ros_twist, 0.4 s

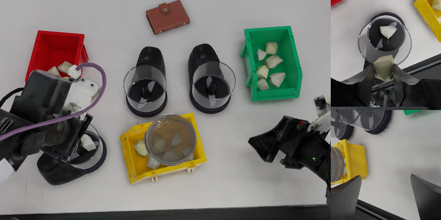R 218 -212 105, 70 44 -56, 6 -82 -56, 85. L 208 215 144, 34 -14 -93, -49 -87 -4, 32. Camera -1 13 868, 36 0 -93, -1 -100 0

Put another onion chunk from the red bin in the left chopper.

right_twist: {linear: {x: 0.000, y: 0.000, z: 0.000}, angular: {x: 0.00, y: 0.00, z: 0.00}}
right_gripper: {position: 0.085}
left_twist: {linear: {x: 0.004, y: 0.001, z: -0.050}, angular: {x: 0.09, y: 0.21, z: 0.00}}
left_gripper: {position: 0.027}
